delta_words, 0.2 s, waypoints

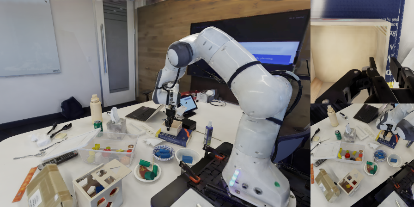R 121 557 1033, -1 100 0, -43 0 -90, 29. Camera 650, 1 33 94, 100 -3 0

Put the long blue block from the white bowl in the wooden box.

R up 1 near 2 tipaway 0 open 1
